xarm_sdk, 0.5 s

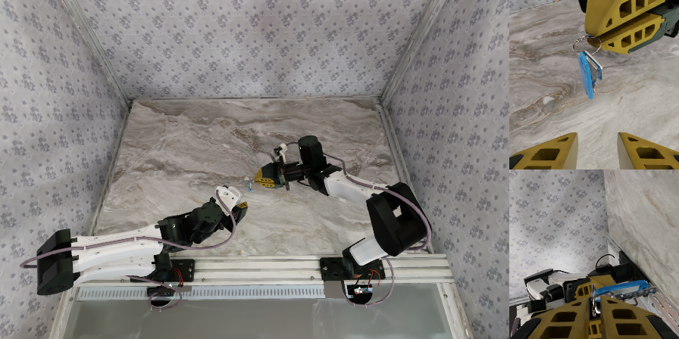R 238 -8 180, -9 97 -22, -12 -22 -97, 5. L 173 50 151, 67 -60 -43, -65 -76 4, 24. Camera -177 0 947, 51 0 -86, -1 -100 -1
right.set_servo_cartesian([237.8, -7.8, 180.2, -102.6, 7.6, 3.5])
right.set_gripper_position(48)
left.set_servo_cartesian([173.3, 50.2, 150.9, 174.7, -64.2, -35.9])
left.set_gripper_position(219)

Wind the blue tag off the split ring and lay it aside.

right.set_servo_cartesian([237.1, -8.8, 180.1, -103.6, 23.3, 0.0])
right.set_gripper_position(0)
left.set_servo_cartesian([184.8, 43.2, 154.9, 154.3, -69.1, -8.9])
left.set_gripper_position(224)
